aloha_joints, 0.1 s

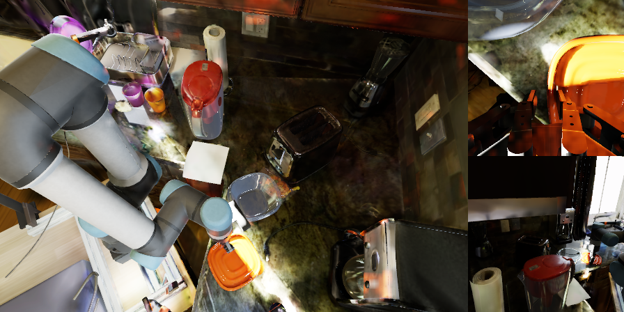R joints -240 -91 149 -148 -90 -60, 265 -193 23, 0 0 -100, 0 -100 0, 26. Camera 195 -385 962, 25 41 -88, 85 -53 0
[-4.195, -1.587, 2.604, -2.589, -1.569, -1.051, 0.31]

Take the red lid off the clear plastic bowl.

[-4.194, -1.644, 2.588, -2.517, -1.569, -1.051, 0.31]
